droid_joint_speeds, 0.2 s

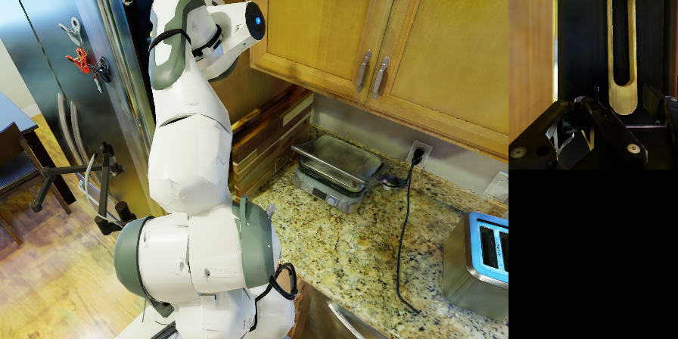R joints 27 -26 14 -112 69 126 -72, 301 501 700, -1 94 -34, -100 -1 0, 44. Camera -203 -220 1051, 55 45 -70, 62 -78 -1

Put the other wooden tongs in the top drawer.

[0.02, -0.01, -0.02, -0.02, 0.03, 0.01, -0.03, 0.58]
